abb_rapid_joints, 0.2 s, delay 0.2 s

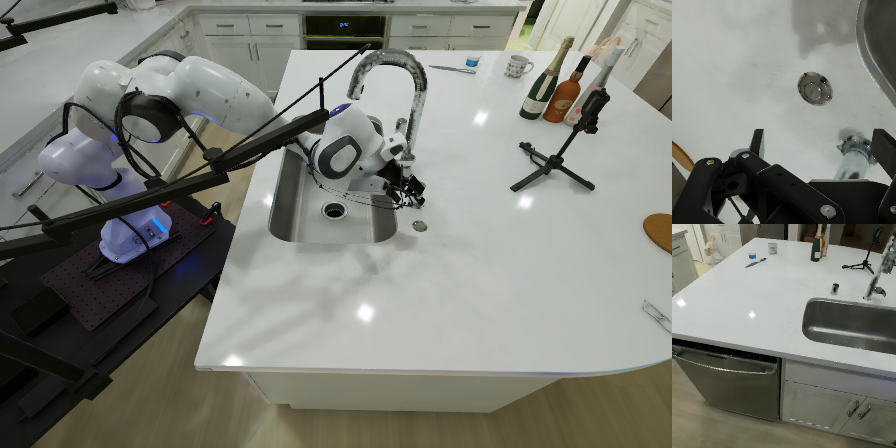R joints -74 44 17 -82 -45 162 -20, 435 -747 83, 23 -59 -77, 22 80 -55, 88. Camera -209 -915 705, 55 37 -75, 56 -83 0
MoveAbsJ [-73.7,44.4,16.6,-81.9,-45.0,161.7,-19.5], vmax, fine, tool0;
g_MoveTo 87.7;

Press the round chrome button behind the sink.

MoveAbsJ [-68.9,66.5,14.4,-45.9,-33.7,148.7,-20.1], vmax, fine, tool0;
g_MoveTo 87.9;
